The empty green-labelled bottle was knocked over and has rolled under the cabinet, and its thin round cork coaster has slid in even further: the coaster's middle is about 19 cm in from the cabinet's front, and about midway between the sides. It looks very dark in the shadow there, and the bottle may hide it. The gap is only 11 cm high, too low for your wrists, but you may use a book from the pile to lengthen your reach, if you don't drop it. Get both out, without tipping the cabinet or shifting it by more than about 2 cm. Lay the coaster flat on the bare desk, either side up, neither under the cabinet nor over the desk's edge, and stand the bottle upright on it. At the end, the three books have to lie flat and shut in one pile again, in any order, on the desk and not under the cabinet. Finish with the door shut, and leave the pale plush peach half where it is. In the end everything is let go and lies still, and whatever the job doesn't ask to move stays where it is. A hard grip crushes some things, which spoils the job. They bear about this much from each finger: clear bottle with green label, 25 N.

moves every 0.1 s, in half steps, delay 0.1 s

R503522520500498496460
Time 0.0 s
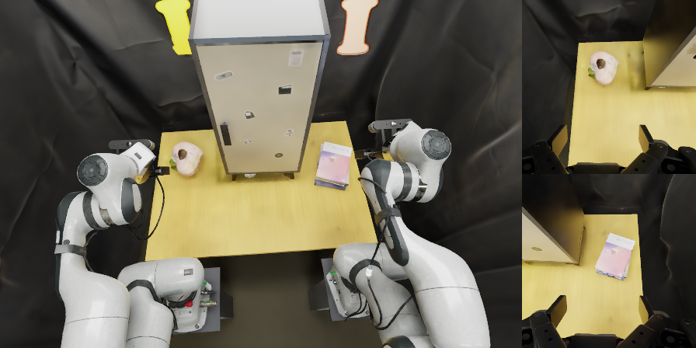C562 R587715378495588548600501508089e582671228 L397716362497588547600501505090e421672213

R505546538497494490460
R508566558497492486460
R507558550497492486460
R506560554497492486460
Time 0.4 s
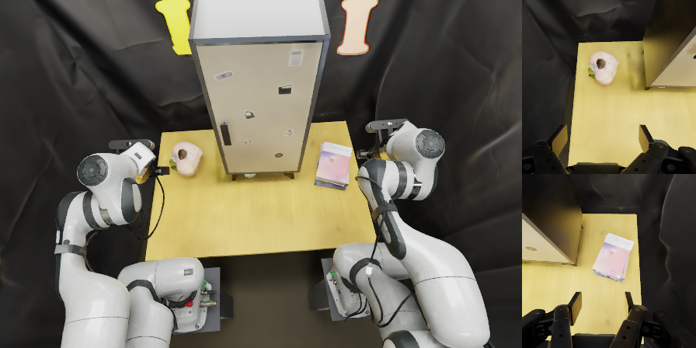C562 R588723383498589546600497510042e582666233 L397716362497588547600501505090e421672213

R508560558497490484460
R508566564497488482465
R505550548497490486481
R506554552497490484491
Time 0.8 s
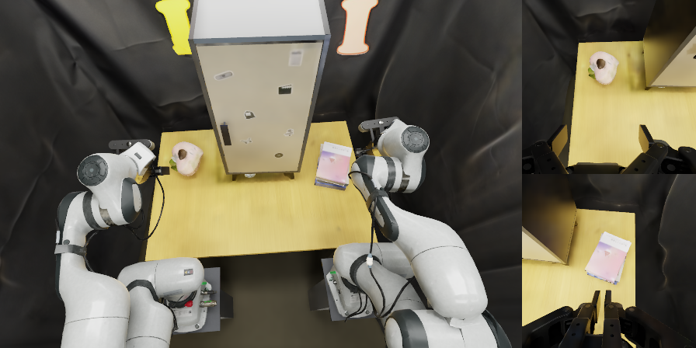C562 R589732391502589545599492513001e582658243 L397716362497588547600501505090e421672213

R506556556499490484500
R508562564499488482500
R507548550497490486500
R510554553497490486500
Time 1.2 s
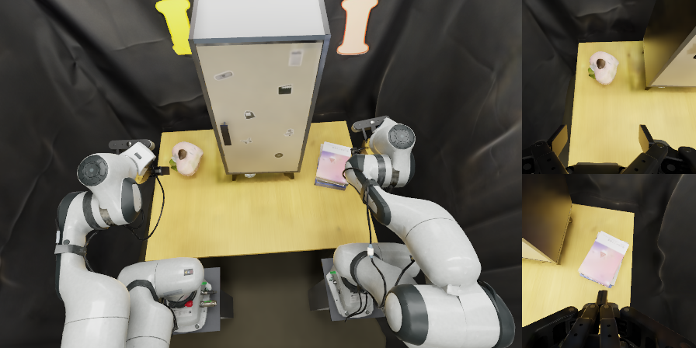C562 R589740397505590544598486517001e582652253 L397716362497588547600501505090e421672213

R514554559497490484500
R517560569499490480500
R516546557497492484500
R514550561497492484500
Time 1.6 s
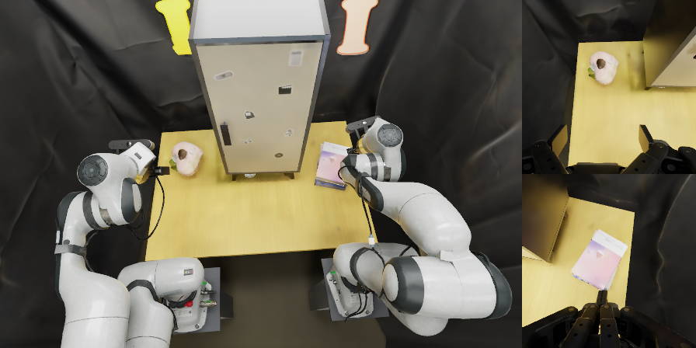C562 R590749403509590543596480522001e581647266 L397716362497588547600501505090e421672213

R514552565497494484500
R515560573499492484500
R512546557499496488500
R510552561499496490500
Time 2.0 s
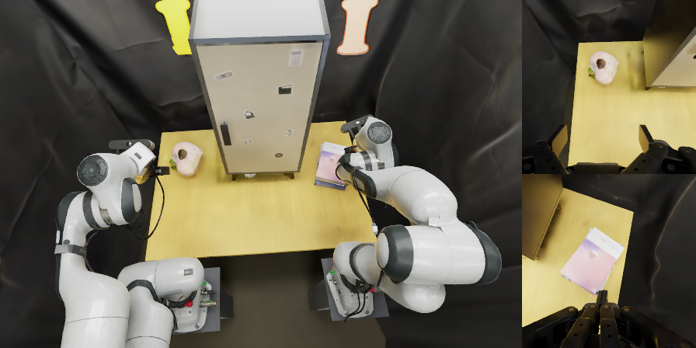C562 R592758412514590542592473527001e579644282 L397716362497588547600501505090e421672213

R510556565499496488500
R511562571499494486500
R508548558499496490500
R506552562499496492500
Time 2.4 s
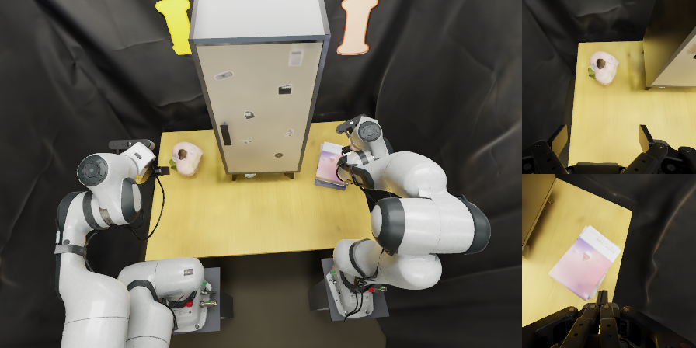C562 R593767419518589541589467531001e580645296 L397716362497588547600501505090e421672213

R509554568499494490500
R509562574501494488500
R506548562501496492500
R504554564499496492500
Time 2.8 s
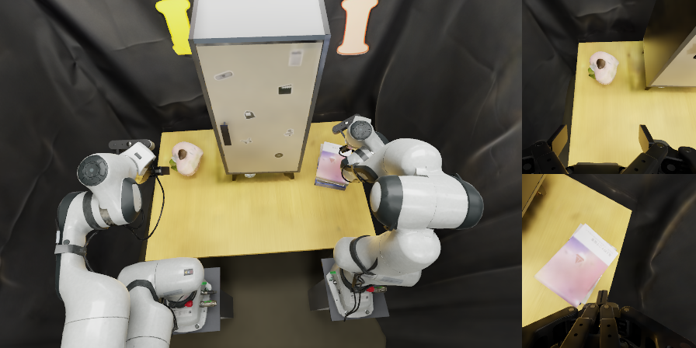C562 R594775426523589541586462535001e583647310 L397716362497588547600501505090e421672213

R505558568499494490500
R507562574499494488500
R508548560499496490500
R508554562499496490500
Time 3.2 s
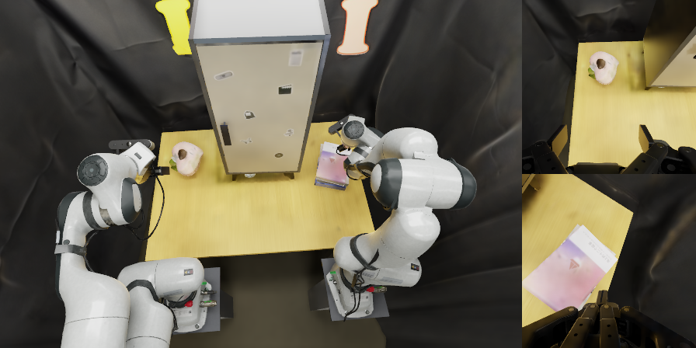C562 R594784434525588541582459539001e586652322 L397716362497588547600501505090e421672213

R510556565499496486500
R513564569499496484500
R510548557499498488500
R510552561499496488500
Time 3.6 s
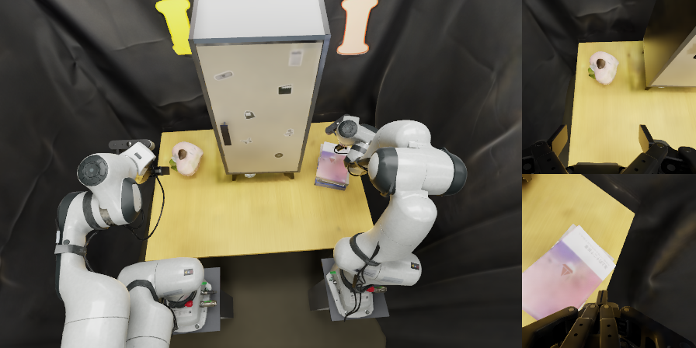C562 R595793441528587540579455542001e588658333 L397716362497588547600501505090e421672213

R512556565501494486500
R515562571501494482500
R512548557501496486500
R508552560501496486500
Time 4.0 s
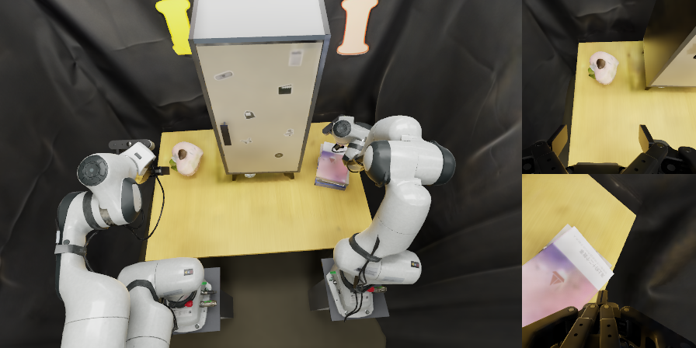C562 R596800448532586540575451545001e588664341 L397716362497588547600501505090e421672213

R510554565501496486500
R513560571501494482500
R512546557501496486500
R510552561501496486500
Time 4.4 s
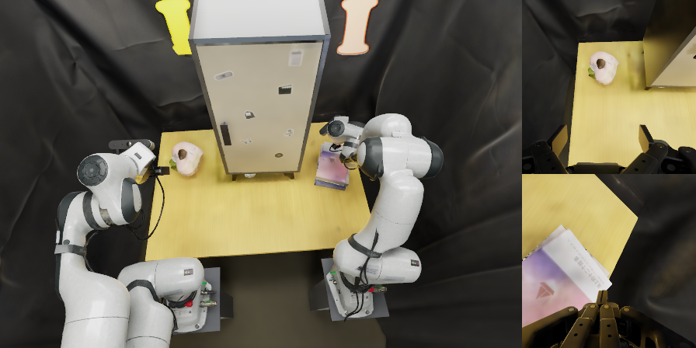C562 R597810456536584540570447549001e587673350 L397716362497588547600501505090e421672213

R512556565501494484500
R515558569501494484500
R512546559501494486500
R510544555501494486500
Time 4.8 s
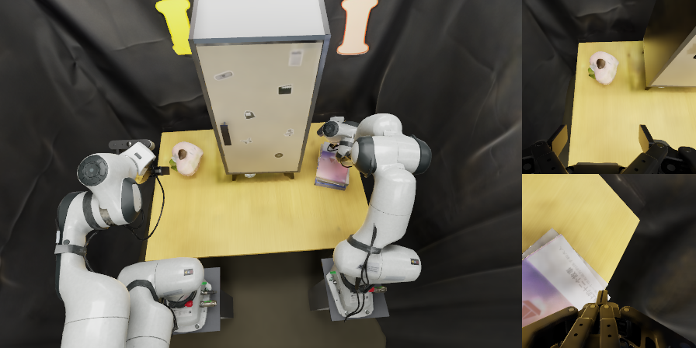C562 R598818463540583540566444550001e586682357 L397716362497588547600501505090e421672213

R511534549501492486500
R511528545501492486500
R511522541499492488500
R510518535499494488500
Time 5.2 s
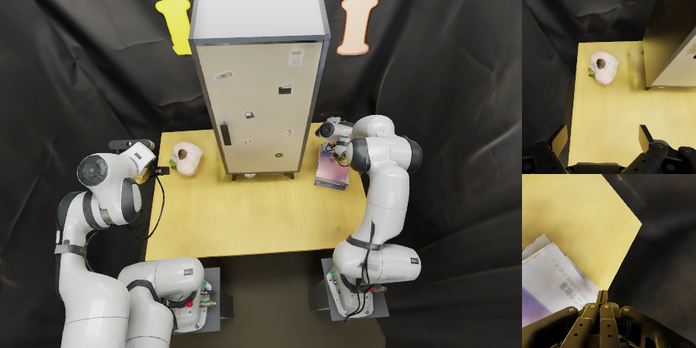C562 R598823467541581541563442552001e585688360 L397716362497588547600501505090e421672213

R510514531499494490500
R508510526499496490500
R508508524499496492500
R507508522499496492500
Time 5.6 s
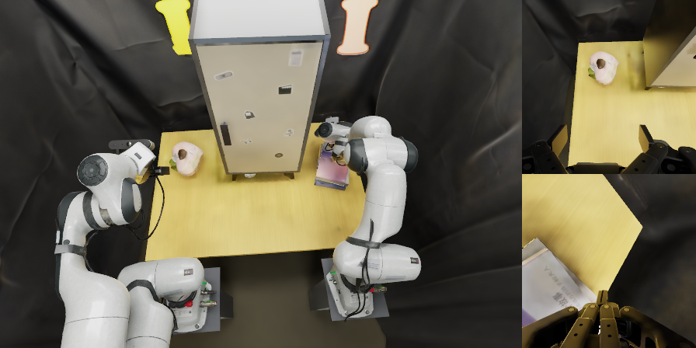C562 R599826470543581541561441553001e585693363 L397716362497588547600501505090e421672213

R507508522499496492500
R509506517499496492500
R507502514499498492500
R507498512500498494500
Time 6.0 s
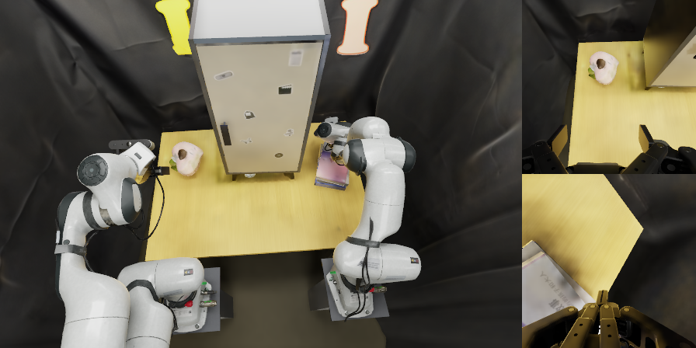C562 R599828472543580541560440554001e585695364 L397716362497588547600501505090e421672213

R507494510502498494500
R507492508500498494500
R507492508
R504494506
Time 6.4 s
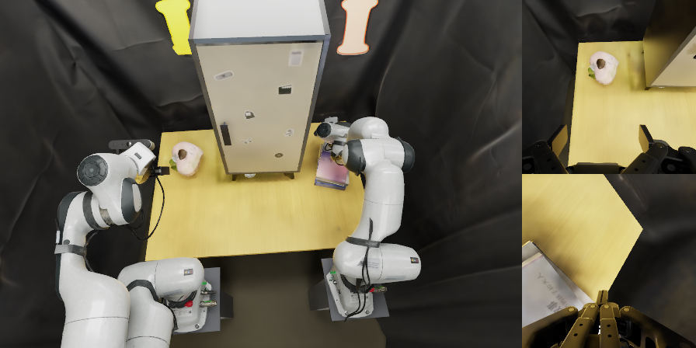C562 R600828472544579541558439554001e584695364 L397716362497588547600501505090e421672213

R502496504
hold
hold
hold
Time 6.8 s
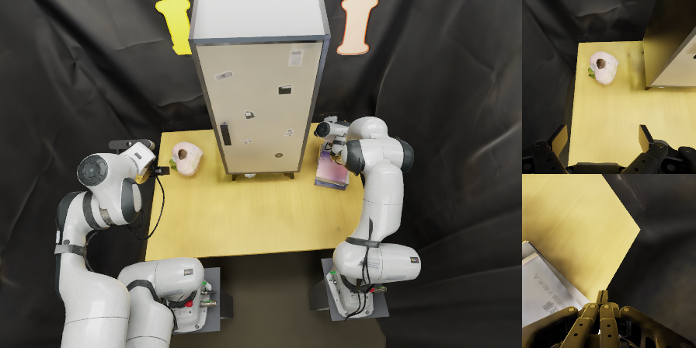C562 R600828473545579541557439554001e584697364 L397716362497588547600501505090e421672213

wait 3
R496518502
R494538504
R491554509500498502500
R491564511
R491548513
R493528513
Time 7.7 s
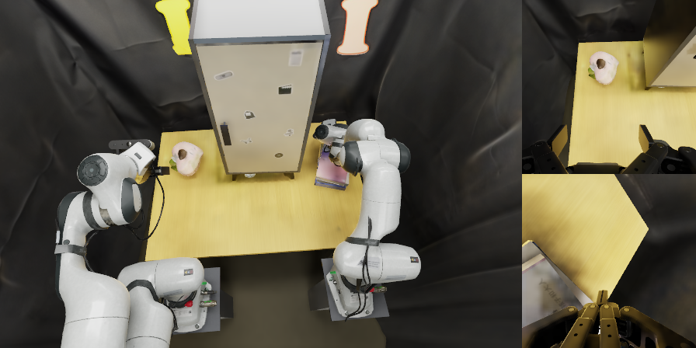C562 R599836473545580540557439556001e583701366 L397716362497588547600501505090e421672213

R487508483
R479498451
R478496445
R470496416
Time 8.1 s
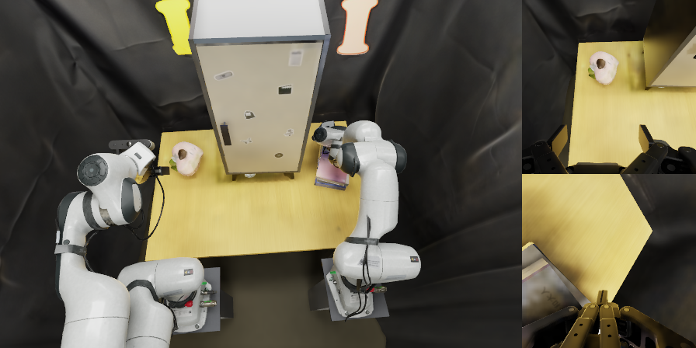C562 R599837473546578543555437555001e582702366 L397716362497588547600501505090e421672213

R464498390500502506500
R467498394498504506500
R474500410497504508500
R481502429497504508500
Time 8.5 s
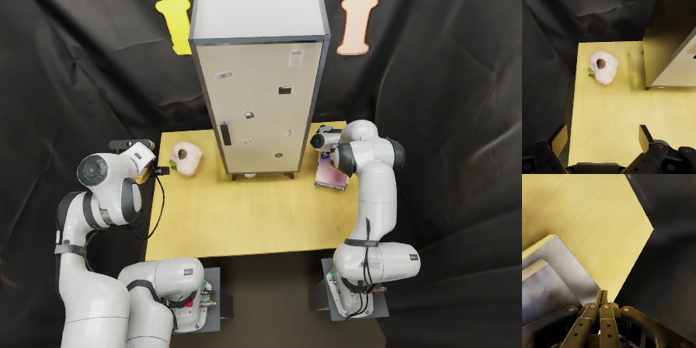C562 R595836466547577544554436554001e579698365 L397716362497588547600501505090e421672213

R488502445497504508500
R493504452497504508500
R490460447499502508500
R488418441
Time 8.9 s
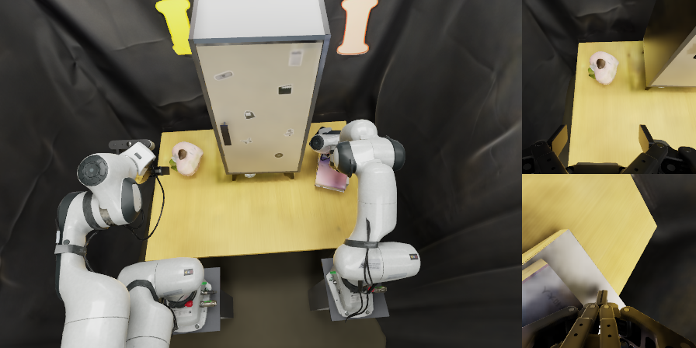C562 R594835462545578544556437554001e577693362 L397716362497588547600501505090e421672213

R487414421506498498540
R488420405511494489540
R487440395515494485540
R488458389517494483540
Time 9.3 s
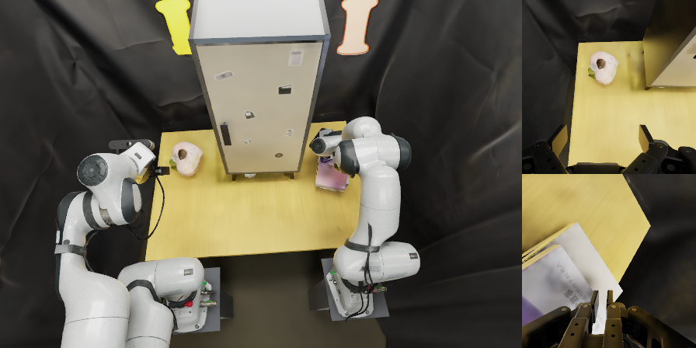C562 R592826453545575548553434553027e575684358 L397716362497588547600501505090e421672213

R491466392519494481539
R491468398521492481526
R491466400523492478513
R491464402523490478500
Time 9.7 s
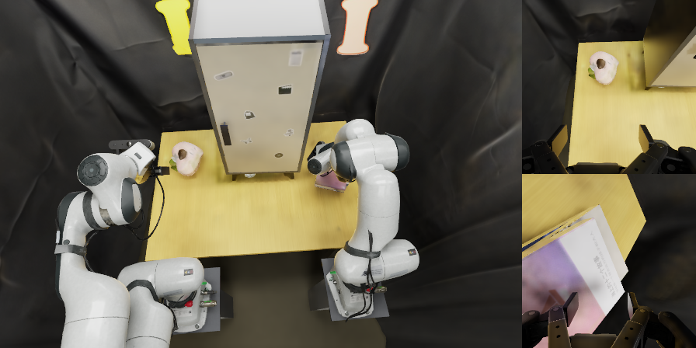C562 R590825437549566557545425549066e569677352 L397716362497588547600501505090e421672213

R490462406523490480500
R486460407525490480500
R484458409525488480500
R482460411525488482500
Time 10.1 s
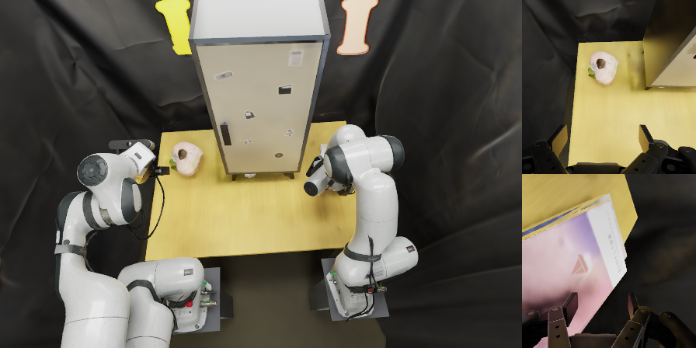C562 R589822420553553566533415542066e562673348 L397716362497588547600501505090e421672213

R478468411527484482500
R474476414529480482500
R473482430527480484500
R468506440527474484500
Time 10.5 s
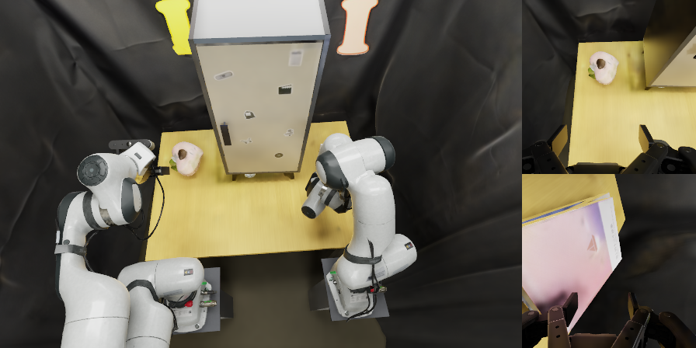C562 R586819407551540576523408533066e554675347 L397716362497588547600501505090e421672213

R463528450529468484500
R459554461531464484500
R455574463531460486500
R454586469531458486500
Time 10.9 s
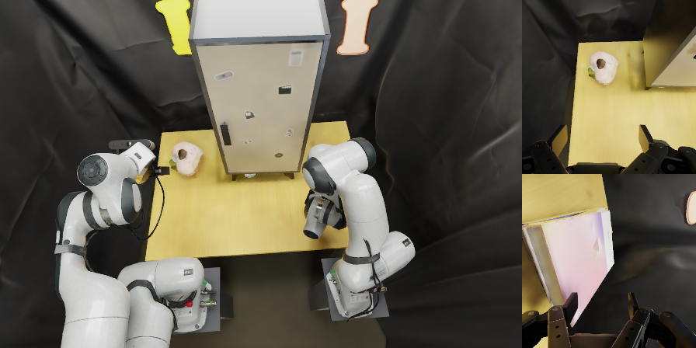C562 R581823400540524589511403521066e543688349 L397716362497588547600501505090e421672213

R452590477529458486500
R463574490521470491500
R477558516516480493500
R490538537510490497500
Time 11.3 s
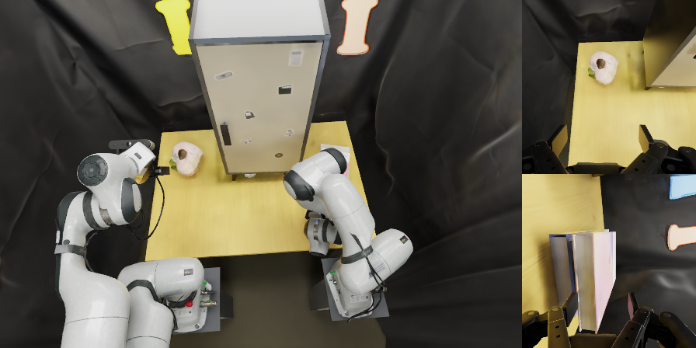C562 R577833397526513596503401513066e535706353 L397716362497588547600501505090e421672213

R500520552508494497500
R503508544506498500500
R506508536
R506512526
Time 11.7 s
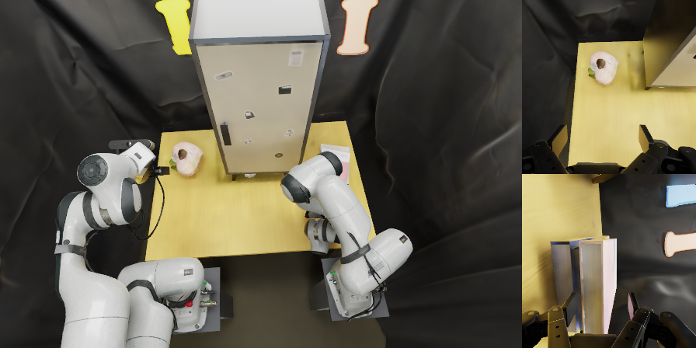C562 R577833403524510596503400509066e534711354 L397716362497588547600501505090e421672213

R508516524
R510518523
R512518525500502498500
R512518525
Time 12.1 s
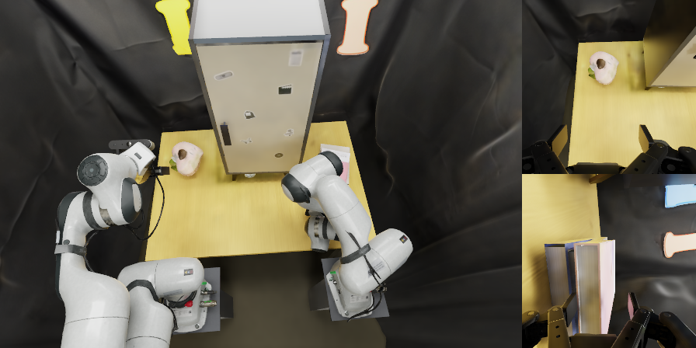C562 R577833405524509597503400508066e534711354 L397716362497588547600501505090e421672213

R510520523
R507520516
R507520510
R504518506
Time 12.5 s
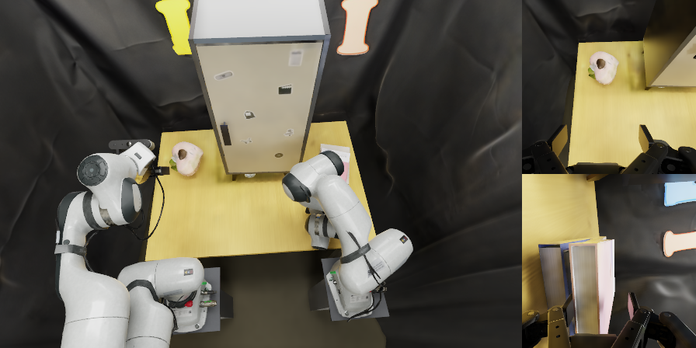C562 R578833407525508597504400508066e535711354 L397716362497588547600501505090e421672213

R504518506
R504518506
R504516506
R504512504
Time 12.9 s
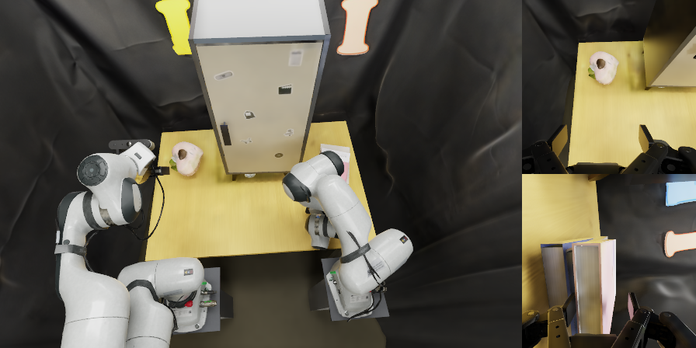C562 R578835408525509596503400508066e535712355 L397716362497588547600501505090e421672213

R502506502
hold
hold
R496496498
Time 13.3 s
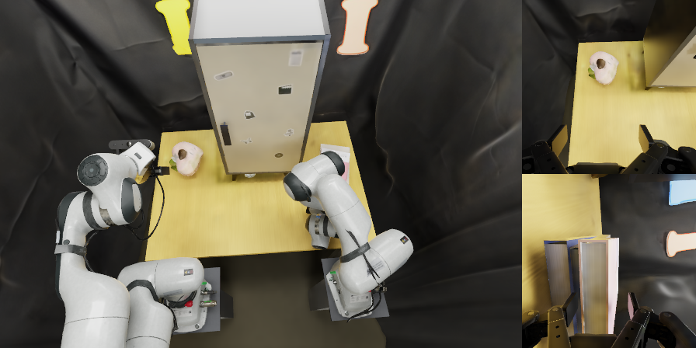C562 R579836408525509596502400509066e536713356 L397716362497588547600501505090e421672213

R496496498
R496496498
R496496498
R496496498
R498496498
R498496498
R500496500
R500496500
R500490500500500500460
R500484500500500500460
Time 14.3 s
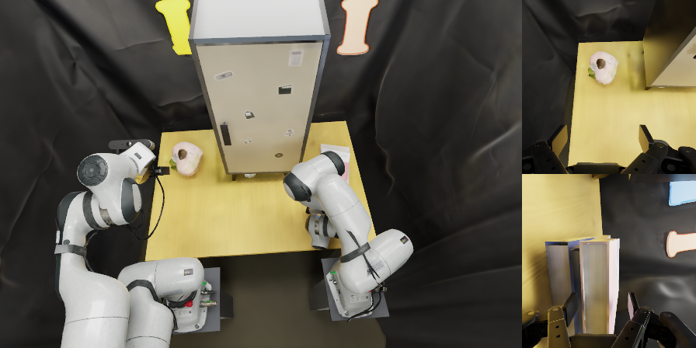C562 R579836408525509596502400509066e536713356 L397716362497588547600501505090e421672213

R500478500500500500460
R500470500500500500460
R497446490502500500467
R495424480502500500469
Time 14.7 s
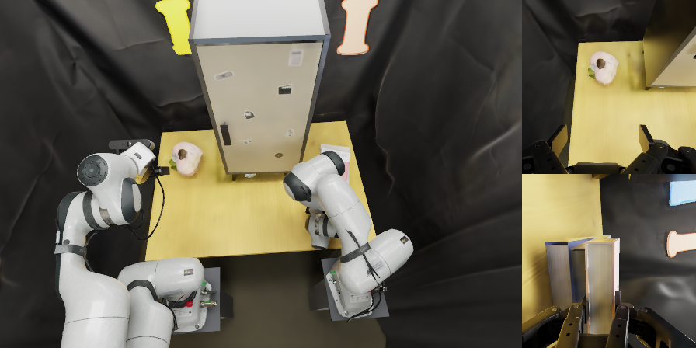C562 R578835408525510596503400509031e536711355 L397716362497588547600501505090e421672213

R477422457502512498469
R462424436504524498470
R458428439506528498490
R452434437508530497490
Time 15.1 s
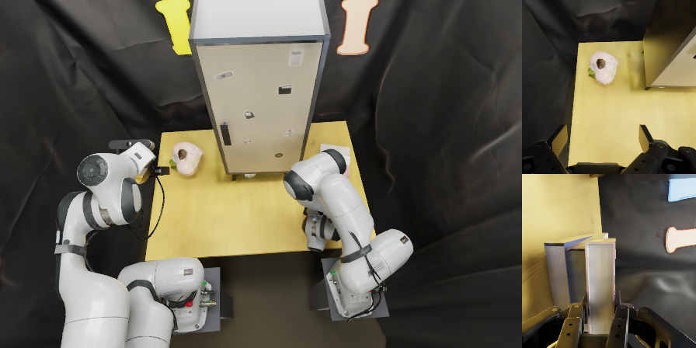C562 R574831400533512594504401511031e535706353 L397716362497588547600501505090e421672213

R456438439510532495490
R460440439512536493490
R454446439512530493490
R446450442514524493490
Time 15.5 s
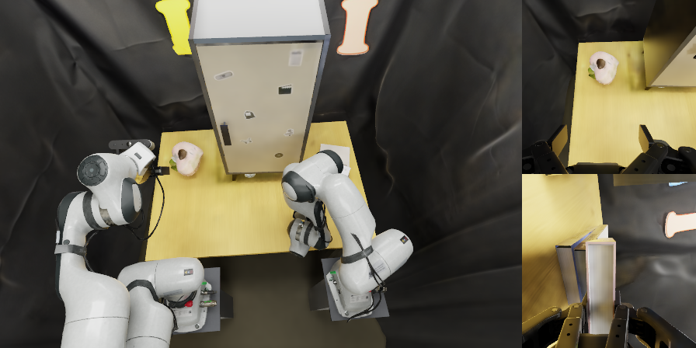C562 R565829388548513587506401512031e532702349 L397716362497588547600501505090e421672213

R444452442514520493490
R461454457513516491490
R459458453513510491490
R458462449515508491490
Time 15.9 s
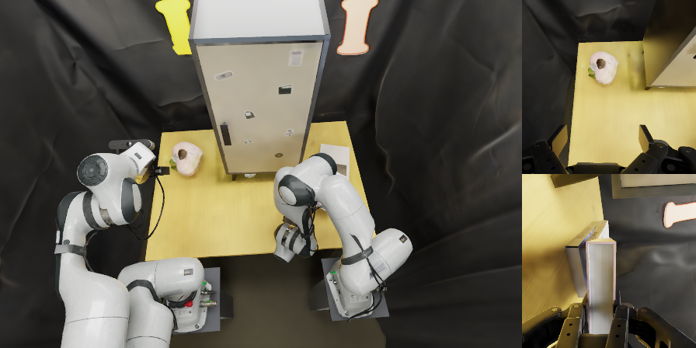C562 R557827381553513583507401511031e528701346 L397716362497588547600501505090e421672213

R452464439515506491490
R460468449513504489490
R454472445513502489490
R452476443513502489490
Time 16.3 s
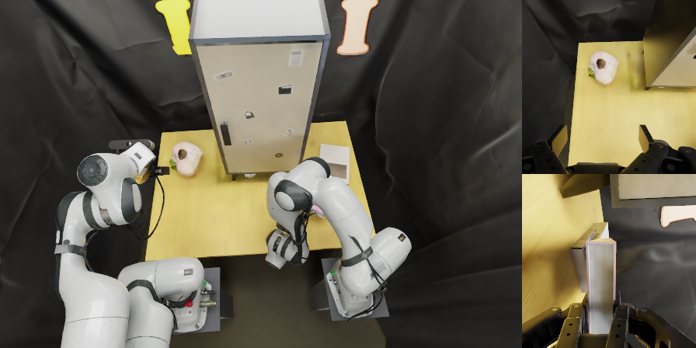C562 R549826372554513583507401510031e524702342 L397716362497588547600501505090e421672213

R446476438515502489490
R457476451515502489490
R447480454515498489490
R441482458515494489490
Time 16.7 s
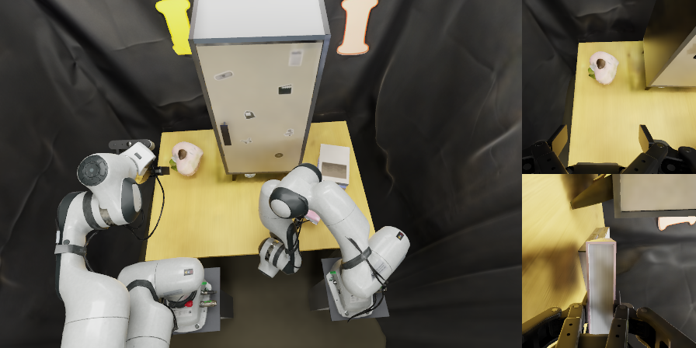C562 R539827364552511584506401509031e518706337 L397716362497588547600501505090e421672213

R431484457515492489490
R447482463515494489490
R442484468515492489490
R436488474515488491490
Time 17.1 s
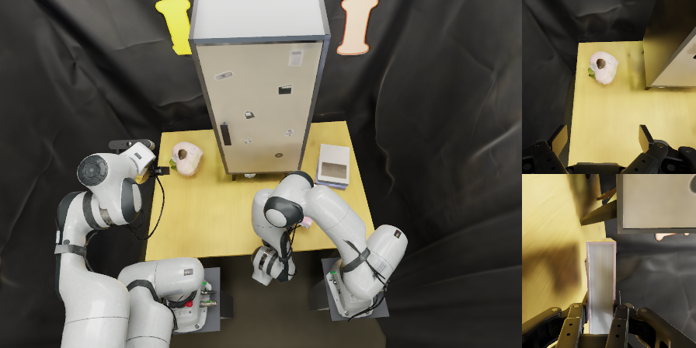C562 R528829359547510588505401509031e513709331 L397716362497588547600501505090e421672213

R430490477515486491490
R441488482515488491490
R443488486515486491490
R449488491515486491490
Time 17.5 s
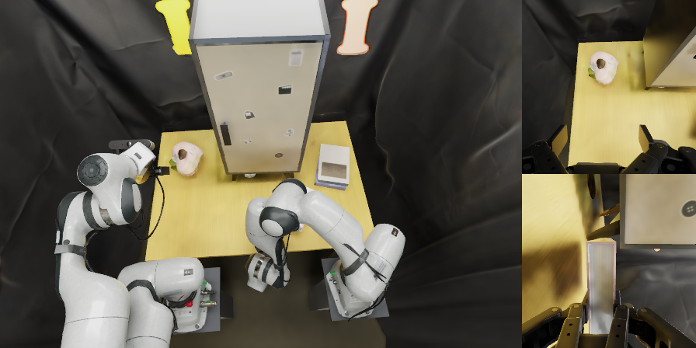C562 R518831356540509591504400508031e509712326 L397716362497588547600501505090e421672213

R456486495516486493490
R464486498516488493490
R470484500516490493490
R476482502516492493490
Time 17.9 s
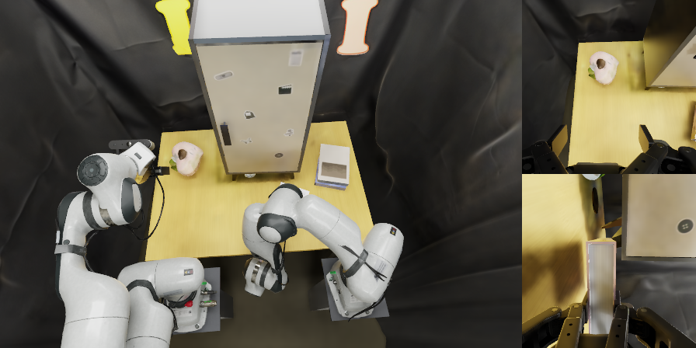C562 R512832355536509593503400508031e507714323 L397716362497588547600501505090e421672213

R480480503516492493490
R482480503516494493490
R482480503516494493490
R482480503516494493490
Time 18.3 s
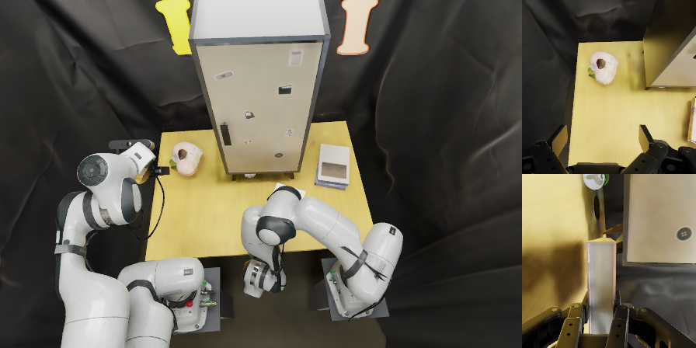C562 R509833354534509594503400508031e506715322 L397716362497588547600501505090e421672213

R486478503516494493490
R492476505516494493490
R498476506516496495490
R500474506516496495490
